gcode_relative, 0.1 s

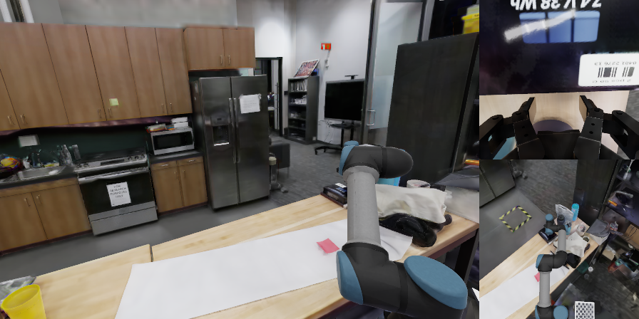R 882 72 44, 12 -13 -98, 75 66 0, 55. Camera -549 255 677, 89 34 -30, 34 -94 -6

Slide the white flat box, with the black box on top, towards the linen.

G91 G1 X-0.5 Y0.1 Z-3.8 A0.0 B0.0 C0.0 S55.0
